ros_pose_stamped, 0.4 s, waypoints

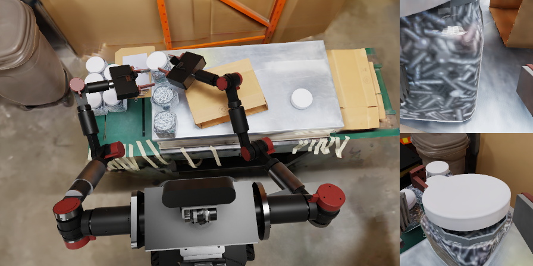R 608 99 321, 57 72 -39, 79 -61 1, 64. L 596 184 232, 27 -93 -25, -96 -28 0, 67. Camera -6 -3 1303, 29 -2 -96, -7 -100 0
right_pose: {position: {x: 0.6076, y: 0.0994, z: 0.3208}, orientation: {x: -0.747, y: -0.369, z: -0.498, w: 0.239}}
right_gripper: {position: 0.0641}
left_pose: {position: {x: 0.5960, y: 0.1844, z: 0.2324}, orientation: {x: 0.634, y: -0.474, z: 0.488, w: 0.368}}
left_gripper: {position: 0.0667}

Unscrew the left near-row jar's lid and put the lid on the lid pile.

right_pose: {position: {x: 0.6033, y: 0.1099, z: 0.2936}, orientation: {x: -0.824, y: -0.323, z: -0.456, w: 0.092}}
right_gripper: {position: 0.0700}
left_pose: {position: {x: 0.5959, y: 0.1844, z: 0.2323}, orientation: {x: 0.634, y: -0.474, z: 0.488, w: 0.368}}
left_gripper: {position: 0.0665}
